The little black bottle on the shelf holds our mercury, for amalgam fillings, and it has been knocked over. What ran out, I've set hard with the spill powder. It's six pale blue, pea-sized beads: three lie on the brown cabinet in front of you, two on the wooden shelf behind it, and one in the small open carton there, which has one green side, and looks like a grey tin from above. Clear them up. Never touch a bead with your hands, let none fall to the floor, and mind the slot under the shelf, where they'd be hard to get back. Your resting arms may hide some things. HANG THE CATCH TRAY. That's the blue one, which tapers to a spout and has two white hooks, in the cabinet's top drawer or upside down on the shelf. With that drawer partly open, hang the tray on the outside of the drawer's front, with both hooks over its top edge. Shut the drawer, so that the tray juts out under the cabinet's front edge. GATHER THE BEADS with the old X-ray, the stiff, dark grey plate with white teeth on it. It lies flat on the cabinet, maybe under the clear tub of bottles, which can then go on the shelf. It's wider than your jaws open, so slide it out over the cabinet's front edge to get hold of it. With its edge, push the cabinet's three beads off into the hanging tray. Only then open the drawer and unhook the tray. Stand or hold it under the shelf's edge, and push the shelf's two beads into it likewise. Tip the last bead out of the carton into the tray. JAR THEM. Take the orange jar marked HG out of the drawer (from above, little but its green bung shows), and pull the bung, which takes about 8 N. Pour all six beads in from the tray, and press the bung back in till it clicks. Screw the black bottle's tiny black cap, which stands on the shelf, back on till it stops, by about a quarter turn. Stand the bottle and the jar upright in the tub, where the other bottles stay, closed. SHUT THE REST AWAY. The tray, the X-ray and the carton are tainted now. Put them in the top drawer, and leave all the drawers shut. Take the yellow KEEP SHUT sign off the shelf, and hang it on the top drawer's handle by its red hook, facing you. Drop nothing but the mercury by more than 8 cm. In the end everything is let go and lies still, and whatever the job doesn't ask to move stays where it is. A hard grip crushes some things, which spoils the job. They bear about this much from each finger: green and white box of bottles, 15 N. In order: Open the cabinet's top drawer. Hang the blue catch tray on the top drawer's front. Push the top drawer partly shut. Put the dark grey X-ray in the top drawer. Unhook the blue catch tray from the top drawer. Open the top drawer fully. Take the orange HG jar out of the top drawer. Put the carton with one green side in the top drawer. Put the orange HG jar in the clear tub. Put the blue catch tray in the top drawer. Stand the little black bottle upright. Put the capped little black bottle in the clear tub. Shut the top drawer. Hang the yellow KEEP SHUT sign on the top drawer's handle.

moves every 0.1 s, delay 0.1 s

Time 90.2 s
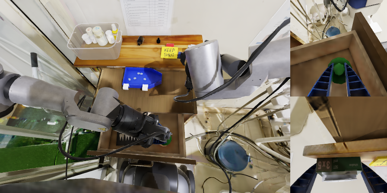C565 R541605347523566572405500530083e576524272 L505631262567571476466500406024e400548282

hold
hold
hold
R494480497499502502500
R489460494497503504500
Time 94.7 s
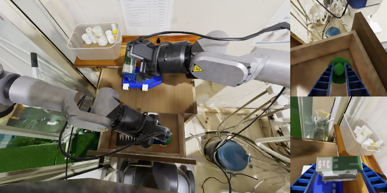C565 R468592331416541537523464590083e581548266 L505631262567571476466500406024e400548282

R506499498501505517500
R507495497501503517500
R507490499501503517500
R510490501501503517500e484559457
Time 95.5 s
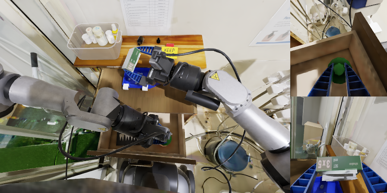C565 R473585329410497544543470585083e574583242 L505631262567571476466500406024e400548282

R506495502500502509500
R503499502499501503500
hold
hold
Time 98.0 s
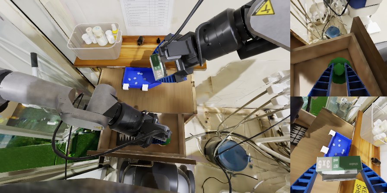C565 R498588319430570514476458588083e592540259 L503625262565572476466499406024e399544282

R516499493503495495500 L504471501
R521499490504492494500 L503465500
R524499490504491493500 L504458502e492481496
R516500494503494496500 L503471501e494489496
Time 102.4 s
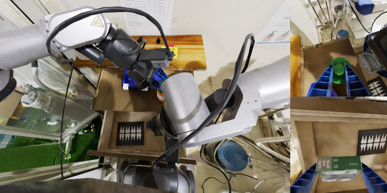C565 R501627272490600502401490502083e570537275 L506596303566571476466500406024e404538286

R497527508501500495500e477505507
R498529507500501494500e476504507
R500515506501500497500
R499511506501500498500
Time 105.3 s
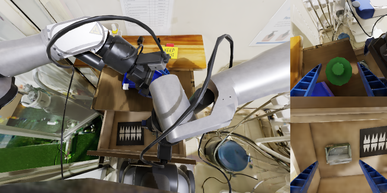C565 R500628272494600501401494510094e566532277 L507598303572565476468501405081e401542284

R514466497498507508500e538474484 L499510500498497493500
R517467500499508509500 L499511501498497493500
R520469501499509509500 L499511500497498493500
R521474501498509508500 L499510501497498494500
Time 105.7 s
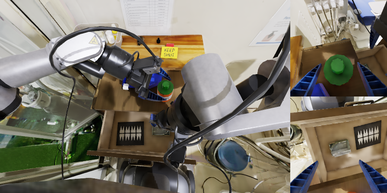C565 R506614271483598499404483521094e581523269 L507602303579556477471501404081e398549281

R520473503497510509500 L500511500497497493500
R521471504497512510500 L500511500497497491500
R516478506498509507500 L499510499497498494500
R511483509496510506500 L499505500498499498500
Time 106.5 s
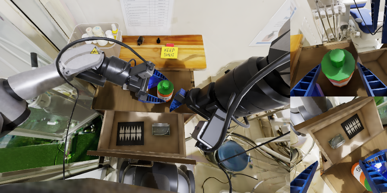C565 R517597276460591495422469554094e600515247 L507606303586546477474500403081e397557277

R497492523489515506500
R496492522489514506500e499511506
R497492522490514506500e499512505
R496492521490515507500
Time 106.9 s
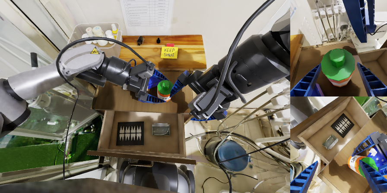C565 R515594285450586490438472573094e600518249 L507606303586546477474500403081e397557277

R497492522489515507500
R498492522489514506500
R497492522490514506500
R497492521490515506500
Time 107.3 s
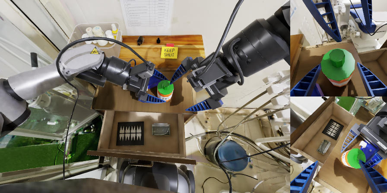C565 R514590293440579489457479588094e599521251 L507606303586546477474500403081e397557277

R497492521489515506500
R495494521489514506500
R494496520490514507500
R488504512492512506500
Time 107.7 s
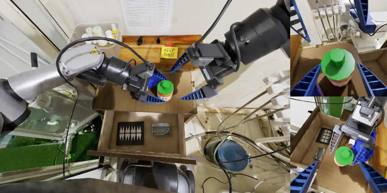C565 R512587301430571491478490597094e597524254 L507606303586546477474500403081e397557277

R485511506495508504500
R485512500496505503500
R491507499497503502500
R493506498498502501500
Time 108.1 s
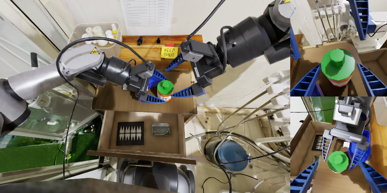C565 R507590304426567495490496599094e596527255 L507606303586546477474500403081e397557277

R492506498498502501500
R492507497498502501500e500509501
R494506498e500509500
R493504498499501501500
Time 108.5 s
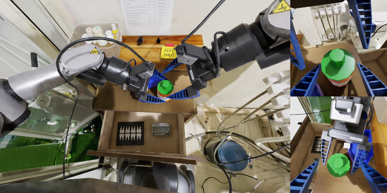C565 R505593304425566496493498600094e596529256 L507606303586546477474500403081e397557277

R493504499499502501500
R493505499
R496504498
R498502498
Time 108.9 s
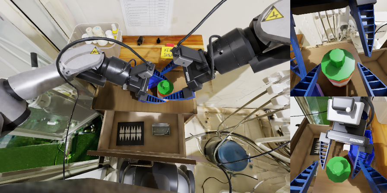C565 R502594304424565497495499600094e596531256 L507606303586546477474500403081e397557277

hold
hold
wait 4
R503500500500500501460 L500500502500500500464
R505500501500500501460 L500500503500500500464
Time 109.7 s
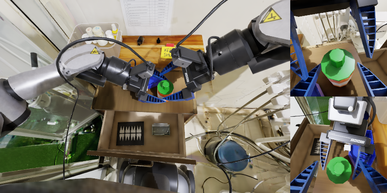C565 R502595304424565496495499600088e596531256 L507606303586546477474500403075e397557277

R505499502500501500460 L501500503500499500477
R503499503500501500460 L501499502501500500486
R501499502500500500460 L500499500501500500486
R501499501500500500467 L500499500500500500486
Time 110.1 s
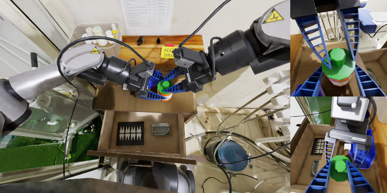C565 R503595304424564497495500600028e596531256 L507607304586546478475500403060e397558277

R500499500500500500479
R500499500500500500479
R501499500500500500479
hold
R500493500
R500487500
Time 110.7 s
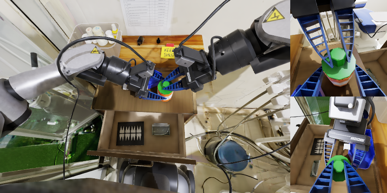C565 R503594304423564497496500600022e596531256 L507606304586546477475500403060e397558277

R502475499
R502464499 L498504500
R516474499 L499503500
R529488498
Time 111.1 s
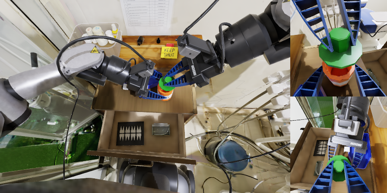C565 R505585303424564496495500600022e597527254 L507606304586546478475500403060e397557277

R533497498
R533498499
R533498498
R532499499e510503484
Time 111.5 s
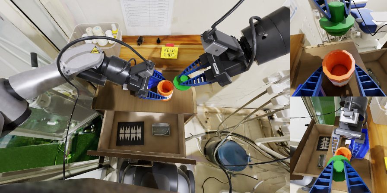C565 R517583301424564496494500600022e602525248 L507606304586546478475500403060e397558277

R520500500e506505490
R515499501
R516499499
R517499501
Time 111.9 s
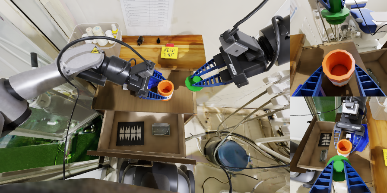C565 R525583300424564496494500600022e604525243 L507606304586546478475500403060e397558277

R513500501
R510500501
R509499500
R509499501
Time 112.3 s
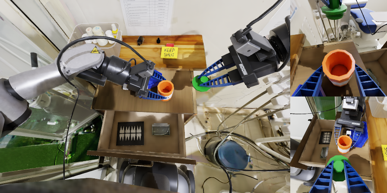C565 R530583299424564496495500600022e605524241 L507606304586546478475500403060e397558277

R508499501
R508500501
R506500501
R504500501
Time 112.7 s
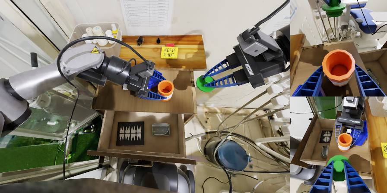C565 R533582299424564496495500600022e606524240 L507606304586546478475500403060e397558277

R502499501
R501499502
R500499502
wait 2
L498499501500500500521
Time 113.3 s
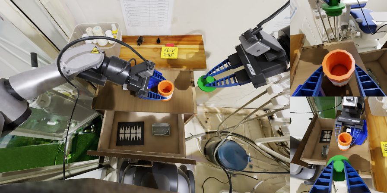C565 R534582299424564496495500600022e606524240 L507606304586546478475500403060e397557277

L496498501500500500521
L484492504501501500515
L472486508502502501500
L468483511503501502500
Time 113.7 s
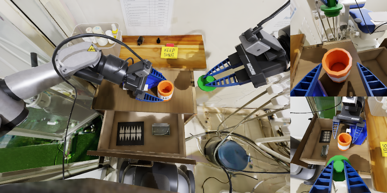C565 R534582299424564497495500600022e606524240 L503604304586546476473500404079e396556277

L478487512507505505500
L487490510511511507500
L491491511512513508500
L491492510512512508500
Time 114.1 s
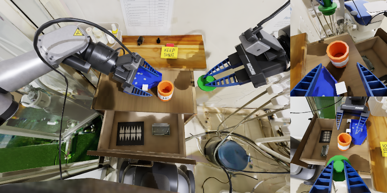C565 R534582299423564497495500600022e606524240 L494600308579555473463508408079e395550279

L491492510512512508500
L491492510512513508500
L492492511512512508500
L492492510512512508500
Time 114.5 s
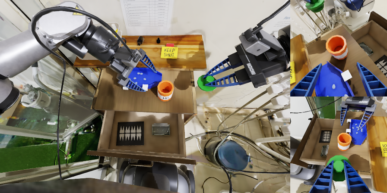C565 R534582299423564497495500600022e606524240 L491597311567568470445518418079e400543283

L490493510512513508500
L490493510512512508500
L489496510512512509500
L487499508512513509500
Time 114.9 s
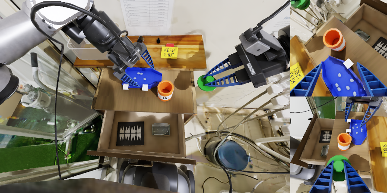C565 R534582299423564497495500600022e606524240 L487595315553580472429523434079e404537286

L486501508512512508500
L485502508512512508500e503480502
L484502508512513508500e503478501
L483501509512513509500
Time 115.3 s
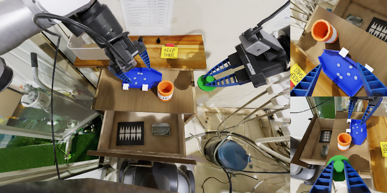C565 R534582299423564497495500600022e606524240 L481596317538590478416525452079e406532287

L484502508512512509500
L485502508512512508500
L484502508511513508500
L484502508511513509500e500481498
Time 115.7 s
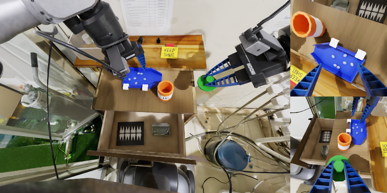C565 R534582299423564497495500600022e606524240 L475598321524596489406521473079e407526287

L484502508512512509500e499479497
L483501508512512509500
L490500505507507505500
L492500504506506504500
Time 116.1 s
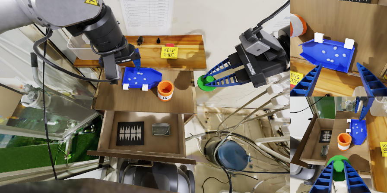C565 R534582299423564497495500600022e606524240 L469599324512599501401512492079e406521286

L490501506507508505500
L491501505507508505500e499488497
L495500503504504503500e500488497
L494499503504504503500
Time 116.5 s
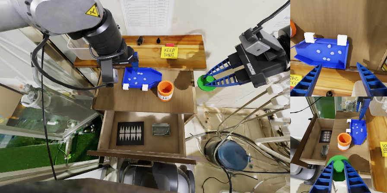C565 R534582299423564497495500600022e606524240 L466600325507599508400507502079e405519285

L493500504505505503500
L492500504506506504500
L492500504506506504500
L494500504504504503500
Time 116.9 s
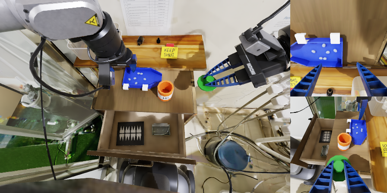C565 R534582299423564497495500600022e606524240 L463600327503599515400502510079e405517285

L497499502
L499499501e501494499
Le501494499
L499499501
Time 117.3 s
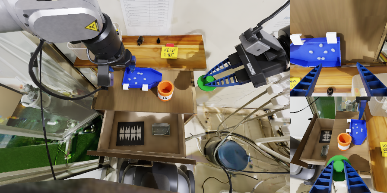C565 R534582299423564497495500600022e606524240 L463600327502598517401500512079e405516284

hold
hold
hold
L500504502500500500460
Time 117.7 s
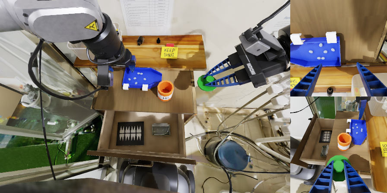C565 R534582299423564497495500600022e606524240 L462600327502598518401499512079e405515284

L500509502500500500460
L500512502500500500460
L500513502500500500469
L500513502500500500482
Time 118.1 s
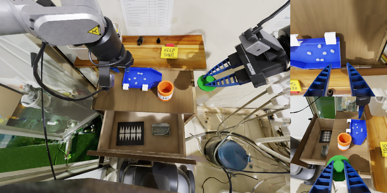C565 R534582299423564497495500600022e606524240 L463603328502598518401500513029e405517285

L499513502499500500493
L499513502
L500511502
L500510501
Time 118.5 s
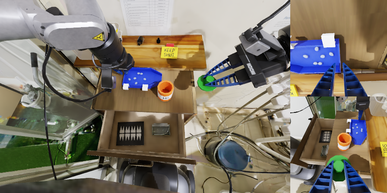C565 R534582299423564497495500600022e606524240 L463608329502598517401500513016e406519286

L500508501
L500508501
L500508501
L500507501
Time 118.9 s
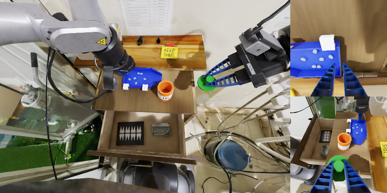C565 R534582299423564497495500600022e606524240 L463611329502598517401500513016e407520286

L500504501
L500502500
hold
hold
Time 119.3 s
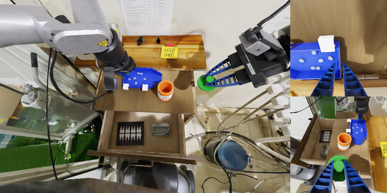C565 R534582299423564497495500600022e606524240 L463612330502598517401500513016e407521286

hold
L500501500500499500484
L500501500500499500484
L500501500500500500495
hold
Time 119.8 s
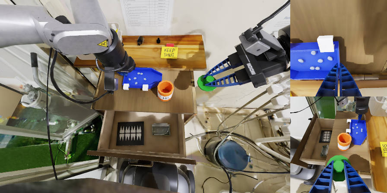C565 R534582299423564497495500600022e606524240 L463612330502598517401500512003e407521286

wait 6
L498482498
L496463497500501500498
L504445506502507500498
L511441511502513499498
